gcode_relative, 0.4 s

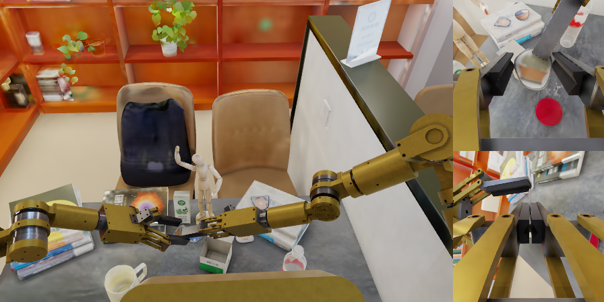R 460 78 240, 25 82 -51, 22 -56 -80, 2. L 467 101 236, 29 -74 -60, -94 -35 -2, 51. Camera -111 15 1014, 76 -4 -65, -5 -100 1

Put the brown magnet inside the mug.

T1 G91 G1 X-0.2 Y0.1 Z-0.2 A0.0 B0.0 C0.0 S0.0
T2 G91 G1 X0.0 Y0.4 Z-0.5 A0.0 B0.0 C0.0 S66.3
